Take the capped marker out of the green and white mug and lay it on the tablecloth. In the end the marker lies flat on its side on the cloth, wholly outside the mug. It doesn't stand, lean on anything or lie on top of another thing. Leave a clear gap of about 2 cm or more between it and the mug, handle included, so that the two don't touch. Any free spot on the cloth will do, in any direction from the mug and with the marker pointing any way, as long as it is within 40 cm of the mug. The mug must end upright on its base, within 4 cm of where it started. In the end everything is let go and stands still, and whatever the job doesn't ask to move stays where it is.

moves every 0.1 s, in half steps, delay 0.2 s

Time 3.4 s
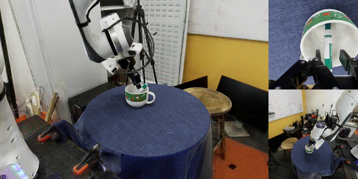C528 R500603454532594513461500592041e445462376

R513530512
R512526510
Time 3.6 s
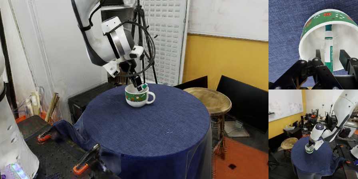C528 R501606455532594513461500592041e446464378

R511524508
R508520507
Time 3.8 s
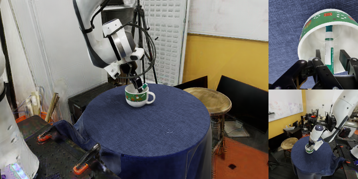C528 R502608455532594513461500592041e446465380

R507520505
R508520507
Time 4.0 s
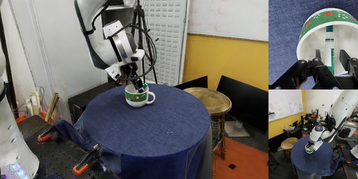C528 R502610456532594513461500592041e447467381

R505518506
R505512506
